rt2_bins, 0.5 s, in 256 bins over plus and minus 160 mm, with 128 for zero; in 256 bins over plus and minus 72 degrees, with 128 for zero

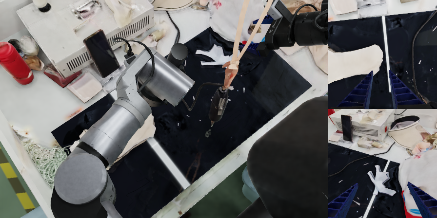R 439 -413 169, 76 32 -57, 38 -92 -2, 103. L 456 -38 143, 31 -5 -95, -10 -99 3, 34. Camera 131 165 963, 31 -25 -92, -62 -79 0

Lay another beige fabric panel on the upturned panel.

1 128 128 128 128 128 128 0 128 128 128 128 128 128 169
